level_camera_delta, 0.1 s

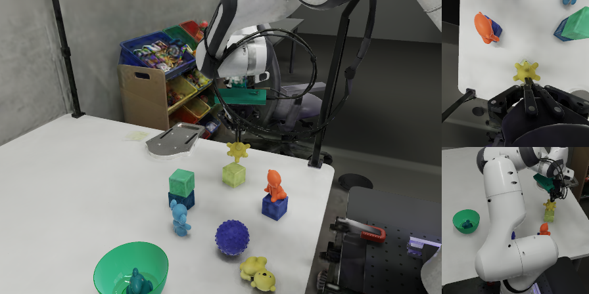R 53 477 909, 1 100 -1, -99 1 13, 5. Camera 644, 0 49 87, 100 0 0

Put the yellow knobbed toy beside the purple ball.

R511465451500500501495
